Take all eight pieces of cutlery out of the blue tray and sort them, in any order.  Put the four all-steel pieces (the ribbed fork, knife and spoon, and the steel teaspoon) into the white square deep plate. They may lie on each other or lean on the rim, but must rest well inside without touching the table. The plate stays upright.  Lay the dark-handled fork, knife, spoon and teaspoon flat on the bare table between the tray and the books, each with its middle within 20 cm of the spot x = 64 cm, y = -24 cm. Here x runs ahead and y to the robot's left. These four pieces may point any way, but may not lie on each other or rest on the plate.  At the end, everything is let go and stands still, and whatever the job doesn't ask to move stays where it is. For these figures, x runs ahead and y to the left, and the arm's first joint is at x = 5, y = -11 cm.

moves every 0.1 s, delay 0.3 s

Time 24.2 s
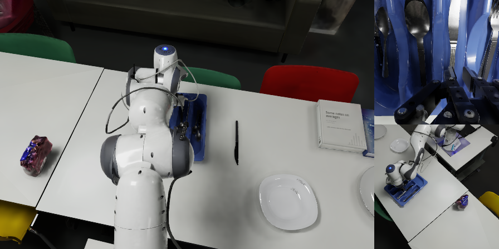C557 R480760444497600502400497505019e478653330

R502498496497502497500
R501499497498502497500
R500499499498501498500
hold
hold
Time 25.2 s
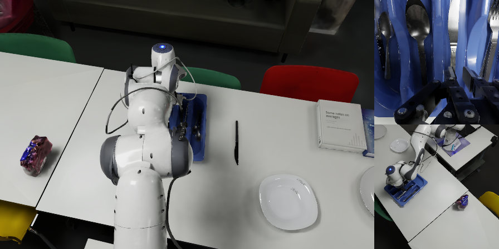C557 R480760443500600499400500507019e477655330

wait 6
R500509499
R500519499500501500500
R500530499
R500538501
R500536504
R500531507503501500500
R500523509504501500500
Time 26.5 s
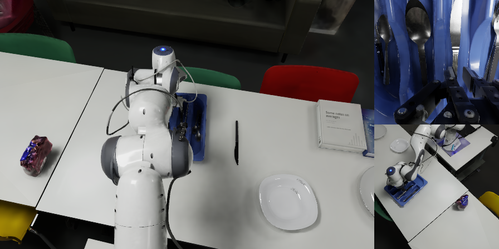C557 R481764442500600497400500507019e477656331

R500517509504501500500
R500509509504501500500
R500505508503502500500
R500505508503502500500
R500505507503501500500
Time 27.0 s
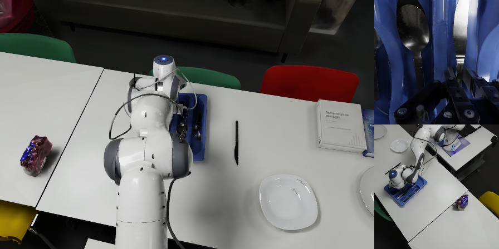C557 R481774441500600497400501507019e477662333

R500505507503501500495
R500504506503501500495
R500504506
R500503504
R500501502
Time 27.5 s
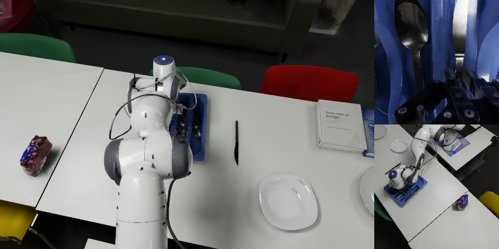C557 R481774442500600498400501507016e477662333

hold
hold
hold
hold
hold
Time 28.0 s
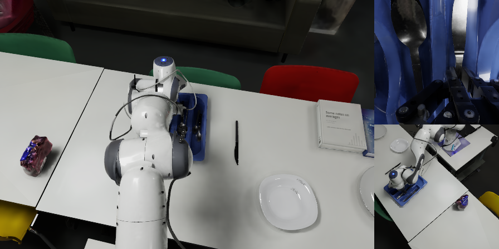C557 R481775443501600500400501508014e477663333

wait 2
R500501499500500500487
R500501499500500500487
R500501499500500500489
R500501499499500500490
R499501499499500500490
R499501499499500500490
hold
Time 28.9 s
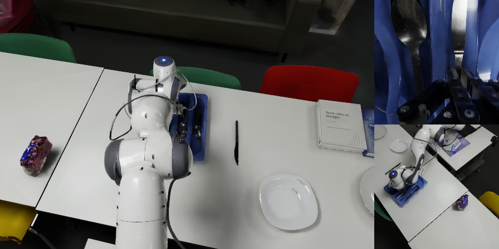C557 R481775443501600500400501508010e477663333

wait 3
R499498499
R499496499
R499486499
R499476499
R499463499
R499451498
R499446497
R499445495
R499457493
R500470492
R500480491
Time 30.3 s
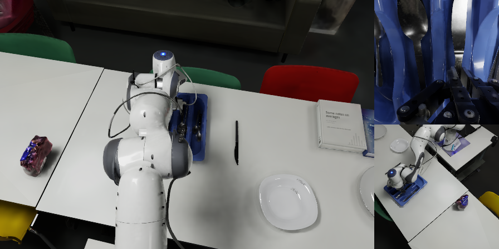C557 R481767445501600500400501508010e477661332

R500486490
R500487490
R500486491
R500486491
R499488492
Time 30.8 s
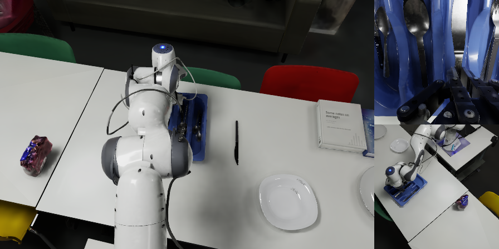C557 R481761445501600500400501508010e477657331

R499492494
R499498496
R500502499
R500504501
R500504502
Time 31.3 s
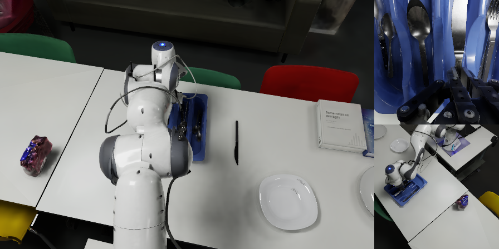C557 R481757443500600499400500508010e477653330

R500502504
R500501505
R500501505
R500501505
R500501505
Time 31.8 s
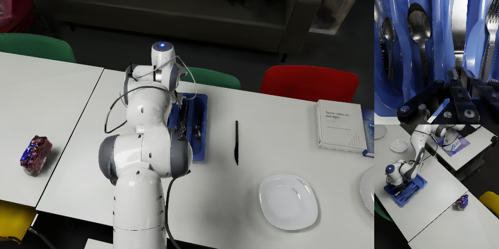C557 R481758442500600498400500508010e477652330

R500501505
R509501496501501500490
R518501488501503501490
R528501477500504501490
R534499466499505501490
R536495459498506502490
R535491455498506502490
R533490453498505503490
R531490453499505503490
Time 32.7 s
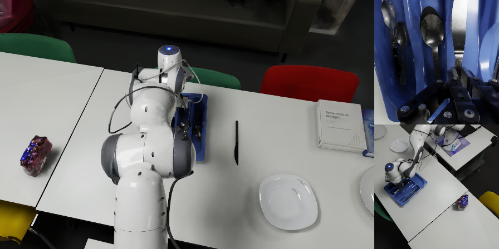C557 R489760439501600498401501513010e479650328

R530491452499504503490
R530492452499503503490
R530493452499503503490
R530493453499503503490
R530493454499503503490
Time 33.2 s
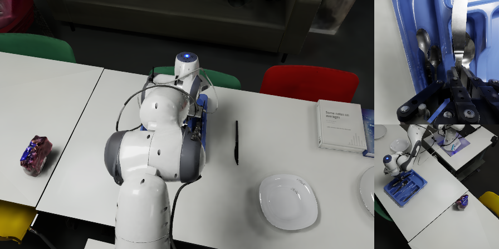C557 R503758427500600496403501522010e484640323

R529493454499503503490
R529492455500503503490
R529492456500503503490
R529492456500503503490
R528493456500503503490
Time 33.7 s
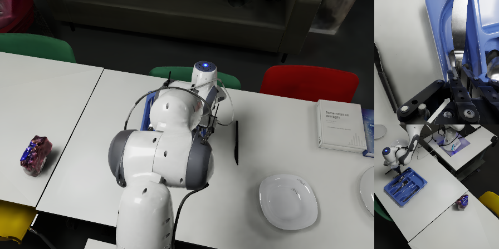C557 R517758413499600493405501530010e489633318

R528493457500502502490
R528493457500502502490
R527493458500503503490
R527493458500503503490
R528493458500503503490
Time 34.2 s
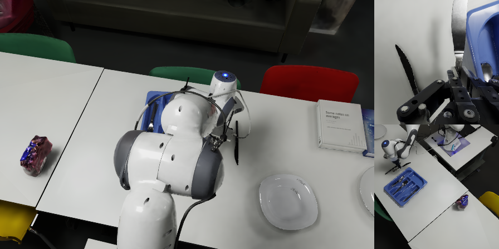C557 R531757400498600491407501537010e493628313

R528493459500503503490
R527493459501503503490
R526493460501503503490
R526493460501502503490
R526493460500502502490
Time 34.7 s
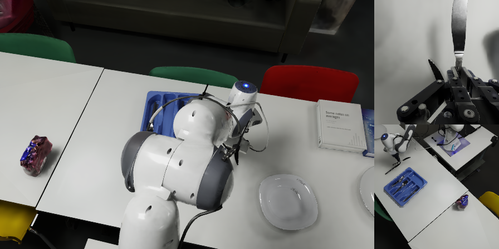C557 R545756387496599489411501545010e497625309

R526494460500503502490
R526494461500503503490
R526494461500503503490
R526494461500503503490
R525493460500503503490
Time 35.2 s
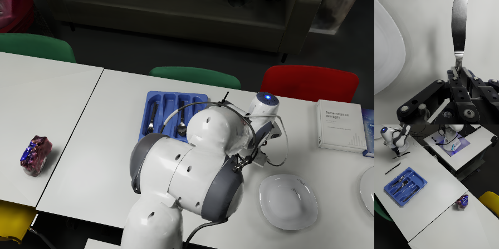C557 R558755374495599488414502551010e501623305

R524493460500503504490
R524493461500503504490
R523492461500502504490
R523492461499502505490
R523493462499503505490
